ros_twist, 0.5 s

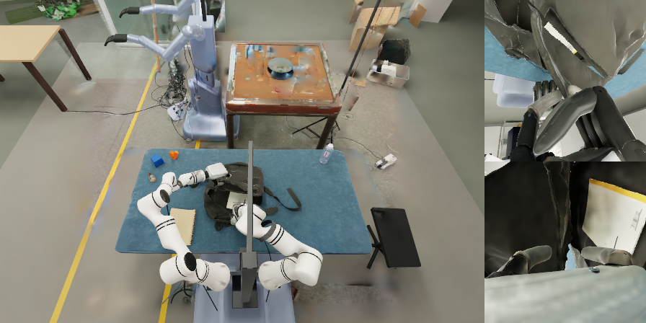R 392 19 126, 97 1 -23, -23 0 -97, 36, tips 5 98 123, -4 132 139, -16 83 83, -30 82 72, -46 85 63. L 477 98 225, -35 -44 -82, 59 -79 17, 5, tips 14 95 112, 38 111 138, 36 81 84, 45 81 67, 59 83 57. Camera -191 20 1399, 57 -2 -82, -2 -100 0

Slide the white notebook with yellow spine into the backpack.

right_twist: {linear: {x: -0.094, y: -0.102, z: 0.020}, angular: {x: 0.07, y: -0.38, z: 0.67}}
right_gripper: {position: 0.044}
right_thumb: {thumb_x: 0.000, thumb_y: 0.000, thumb_z: 0.000}
right_index: {index_x: 0.000, index_y: 0.000, index_z: 0.000}
right_middle: {middle_x: 0.000, middle_y: 0.000, middle_z: 0.000}
right_ring: {ring_x: 0.000, ring_y: 0.000, ring_z: 0.000}
right_little: {little_x: 0.000, little_y: 0.000, little_z: 0.000}
left_twist: {linear: {x: 0.000, y: 0.000, z: 0.000}, angular: {x: 0.00, y: 0.00, z: 0.00}}
left_gripper: {position: 0.000}
left_thumb: {thumb_x: 0.000, thumb_y: 0.000, thumb_z: 0.000}
left_index: {index_x: 0.000, index_y: 0.000, index_z: 0.000}
left_middle: {middle_x: 0.000, middle_y: 0.000, middle_z: 0.000}
left_ring: {ring_x: 0.000, ring_y: 0.000, ring_z: 0.000}
left_little: {little_x: 0.000, little_y: 0.000, little_z: 0.000}
